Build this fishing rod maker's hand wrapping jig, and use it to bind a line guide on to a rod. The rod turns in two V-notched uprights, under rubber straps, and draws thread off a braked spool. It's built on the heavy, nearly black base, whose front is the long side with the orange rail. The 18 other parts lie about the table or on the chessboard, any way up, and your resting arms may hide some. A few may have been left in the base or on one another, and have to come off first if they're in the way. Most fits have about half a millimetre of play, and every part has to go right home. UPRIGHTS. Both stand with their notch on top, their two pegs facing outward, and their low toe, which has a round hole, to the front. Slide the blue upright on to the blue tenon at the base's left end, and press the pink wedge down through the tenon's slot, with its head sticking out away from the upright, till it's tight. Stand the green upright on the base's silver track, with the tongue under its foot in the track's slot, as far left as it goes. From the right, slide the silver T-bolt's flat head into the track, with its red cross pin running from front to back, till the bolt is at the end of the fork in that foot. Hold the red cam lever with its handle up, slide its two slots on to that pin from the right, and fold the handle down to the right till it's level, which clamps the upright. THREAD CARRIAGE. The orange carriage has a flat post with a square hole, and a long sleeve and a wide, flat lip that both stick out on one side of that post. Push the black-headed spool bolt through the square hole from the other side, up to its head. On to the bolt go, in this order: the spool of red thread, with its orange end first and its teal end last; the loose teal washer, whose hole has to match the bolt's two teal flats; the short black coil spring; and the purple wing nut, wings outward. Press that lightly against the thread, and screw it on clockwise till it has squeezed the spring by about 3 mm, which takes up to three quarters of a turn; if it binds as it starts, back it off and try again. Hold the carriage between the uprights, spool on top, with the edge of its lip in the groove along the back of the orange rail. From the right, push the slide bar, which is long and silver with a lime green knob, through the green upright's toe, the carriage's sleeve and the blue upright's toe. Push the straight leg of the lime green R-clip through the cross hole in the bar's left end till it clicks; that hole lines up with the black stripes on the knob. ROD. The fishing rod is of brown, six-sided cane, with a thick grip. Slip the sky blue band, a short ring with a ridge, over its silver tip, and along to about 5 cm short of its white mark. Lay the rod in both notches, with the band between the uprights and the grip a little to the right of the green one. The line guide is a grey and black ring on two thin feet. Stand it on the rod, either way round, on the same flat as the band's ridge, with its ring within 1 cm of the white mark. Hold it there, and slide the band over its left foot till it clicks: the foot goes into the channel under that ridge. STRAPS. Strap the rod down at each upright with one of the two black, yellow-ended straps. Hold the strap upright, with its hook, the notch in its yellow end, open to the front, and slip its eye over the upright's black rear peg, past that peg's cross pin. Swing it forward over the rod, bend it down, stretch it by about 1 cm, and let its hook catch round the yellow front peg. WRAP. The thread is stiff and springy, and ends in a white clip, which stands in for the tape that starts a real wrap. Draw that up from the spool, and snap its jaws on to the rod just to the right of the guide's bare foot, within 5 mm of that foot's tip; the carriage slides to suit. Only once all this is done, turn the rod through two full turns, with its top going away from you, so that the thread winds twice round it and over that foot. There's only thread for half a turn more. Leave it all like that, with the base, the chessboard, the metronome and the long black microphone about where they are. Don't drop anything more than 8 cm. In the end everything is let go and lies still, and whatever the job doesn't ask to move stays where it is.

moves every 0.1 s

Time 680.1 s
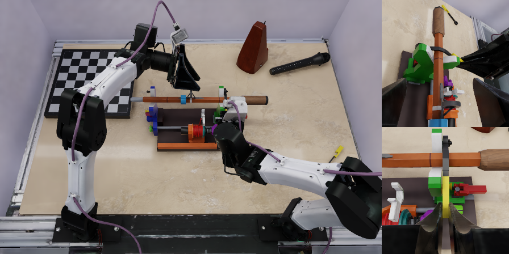C561 R528706371500526597600503499007 L507689392597518486499444417086

R500503503510500500494
R500504503510500499494
R500503504509500499494
R500503503509500499494
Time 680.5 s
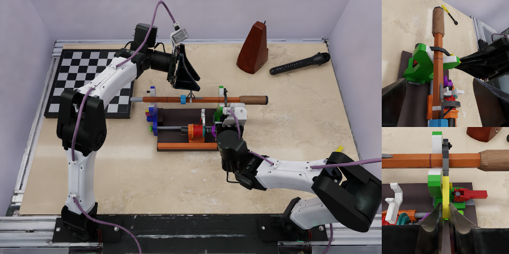C561 R528707371500516599600502499007 L507689392597518486499444417086

R500503503510500500494
R500503503510500500494
R500502503510500500494
R500500503507500500494
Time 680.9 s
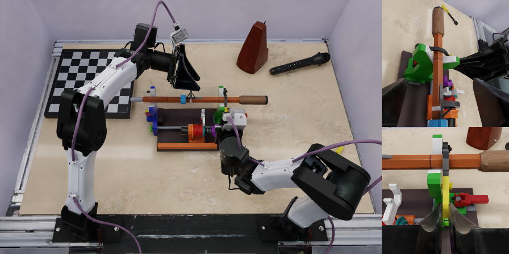C561 R528709372500507600600503500007 L507689392597518486499444417086

R500499502505500500494
hold
hold
hold
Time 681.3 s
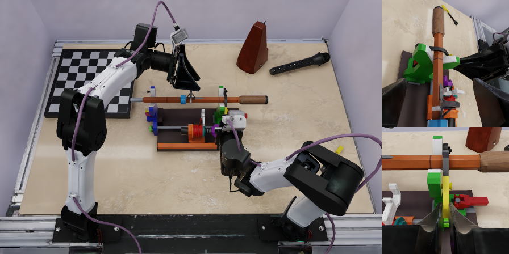C561 R528709372500504600600502500007 L507689392597518486499444417086

hold
hold
hold
hold
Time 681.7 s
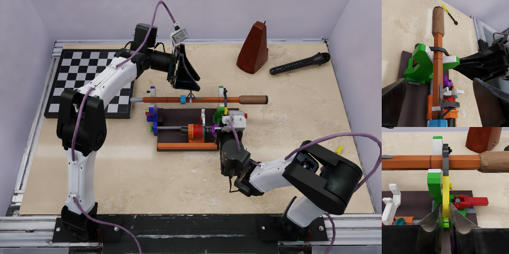C561 R528709372500504600600501500007 L507689392597518486499444417086

hold
R500499503
R500497506502500501494
R500496508
R499496507
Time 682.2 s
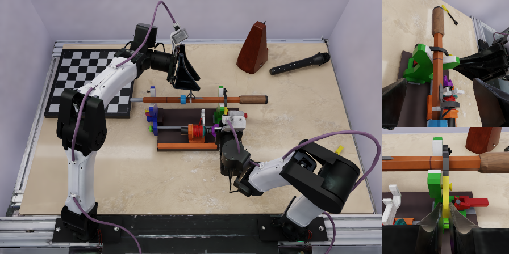C561 R528708373500503600600502499007 L507689392597518486499444417086

R499496506
R499497505
R500497505
R500497505
R500497505
R499497505
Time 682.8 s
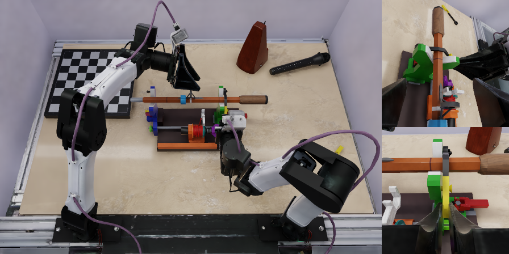C561 R528708373500502600600502500007 L507689392597518486499444417086

R499498504
R499498503
R499498503
R499498503
R499498503
R499498503
R499498503
R499498503
R499498503
R499498503
R499498503
R499498503501501500514
R499498503501501500514
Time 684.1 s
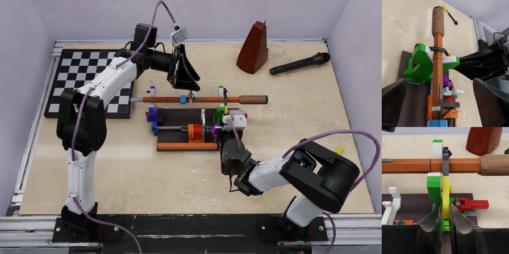C561 R528709373500503600600500500013 L507689392597518486499444417086

R499498503501501500512
R496489502503500504500
R494482501505499507500
R494481501505499507500
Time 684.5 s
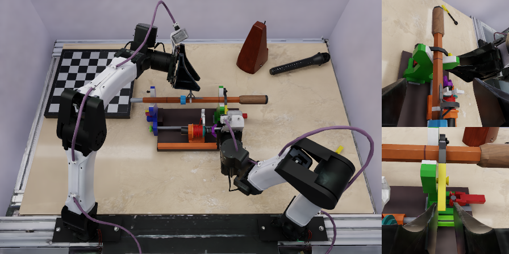C561 R529712374501506600600496499020 L507689392597518486499444417086

R494482501505499507500
R494486496505499506500
R494493490504499505500
R499493483502500503500
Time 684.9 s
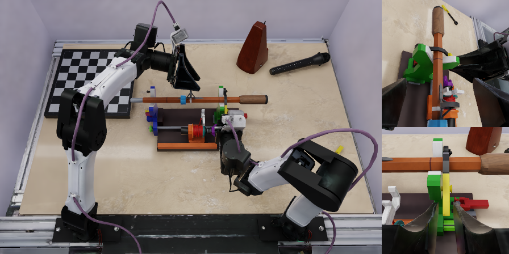C561 R528709373500502600600501500020 L507689392597518486499444417086

R506492478
R515491477
R517493476498502498500
R525502478490507497500
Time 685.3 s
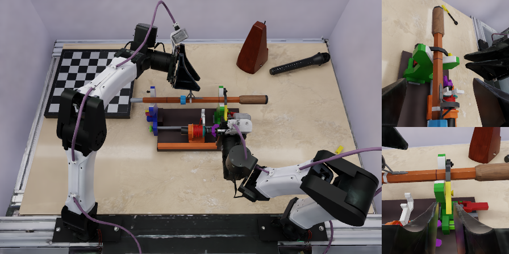C561 R528699367499497600600509501020 L507689392597518486499444417086

R531511480482511497500
R542521480476514498500
R547527481474515499500
R542535483476512496500
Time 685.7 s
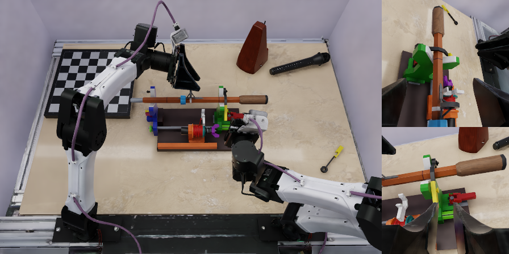C561 R536695363506510599598518492020 L507689392597518486499444417086

R548544482476512494500
R549543480477511495500
R549538480478511497500
R549532479479510500529
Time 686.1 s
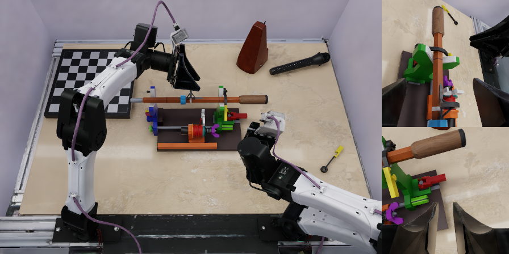C561 R550703358517527595596516478024 L507689392597518486499444417086

R547530479480510500529
R547531478479509500521
R533526482483506499500
R533525481483505500500
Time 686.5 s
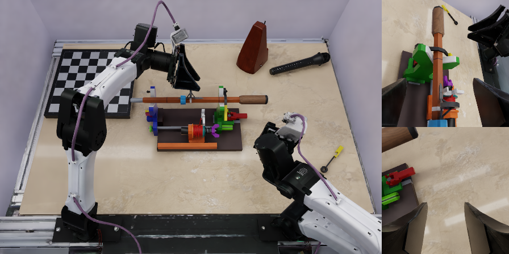C561 R563707354525539588593516466049 L507689392597518486499444417086

R534524480483505501500
R541524479481506502500
R531522482483504500500
R528523480482501500500
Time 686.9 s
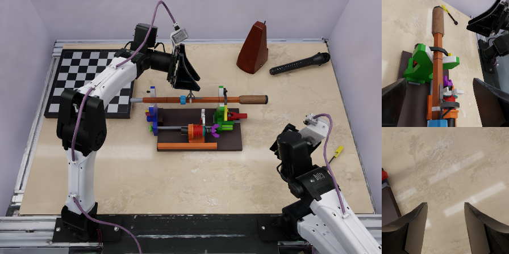C561 R575710350532549581588518455049 L507689392597518486499444417086

R527522480481500501500
R537521478481503502500
R526516482484502502500
R521515483484499503500
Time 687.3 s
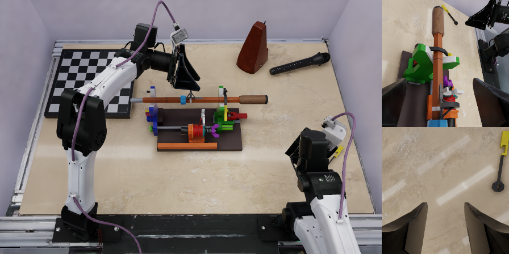C561 R587714345537559571583514445049 L507689392597518486499444417086

R521515484483498505500
R531516482482502505500
R532518482481503506500
R522518486482500507500
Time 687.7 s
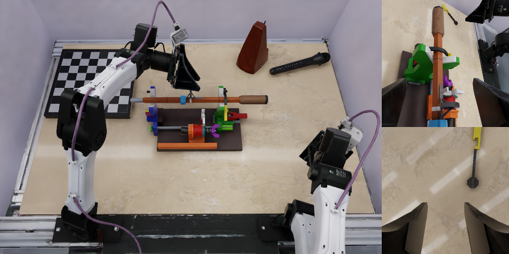C561 R598718340540570558577509436049 L507689392597518486499444417086

R517516489485499507500
R514513491487499506500
R507509493491499504500
R505508495492499503500
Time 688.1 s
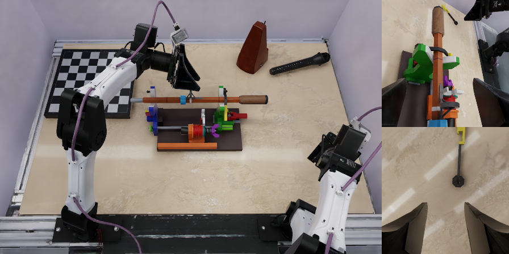C561 R603721337538578549575505434049 L507689392597518486499444417086

R505508496492501503500
R507509495492502503500
R508509495492503503500
R507509495493503503500
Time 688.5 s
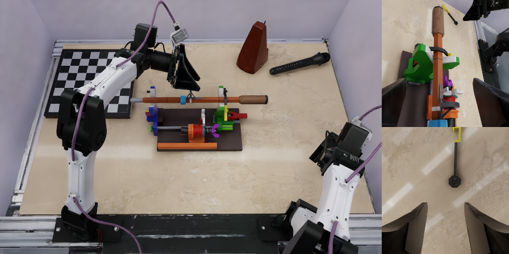C561 R604723337536582544574504433049 L507689392597518486499444417086

R507509495493503503500
R508508496493504502500
R507505498495503501500
R505504498496502501500
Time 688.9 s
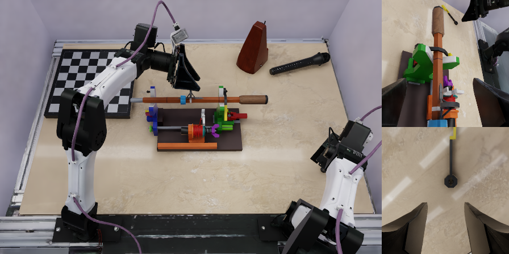C561 R605725336535585539572502431049 L507689392597518486499444417086

R504502497497502500500
R504501498498502500500
R504501498
R504501498
